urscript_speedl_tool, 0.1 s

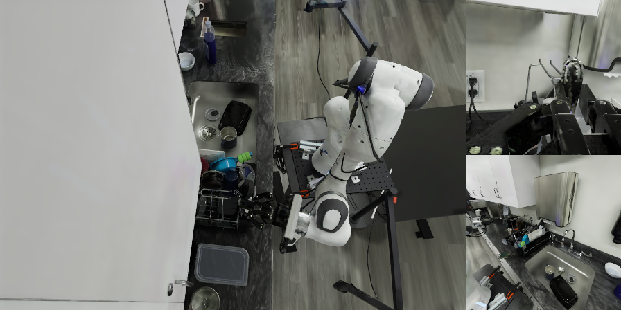R 34 964 300, -95 -1 30, 30 -10 95, 19. Camera 1489, 0 89 45, 100 0 0

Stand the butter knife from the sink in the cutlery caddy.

speedl(in_tool([-0.022, 0.000, -0.002, 0.00, 0.00, 0.00]), a=5)
rq_move(254)
